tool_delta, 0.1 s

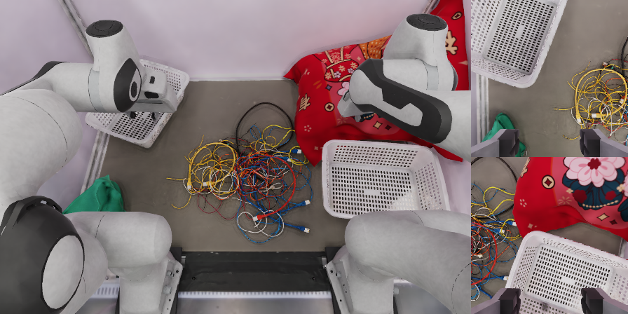R 342 652 494, 0 100 0, 98 0 19, 49. L -269 658 511, -3 100 3, 100 3 -4, 50. Camera 961, -2 87 49, 100 3 0

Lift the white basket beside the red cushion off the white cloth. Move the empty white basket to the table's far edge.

R506526531504496467502 L546505533506501510501
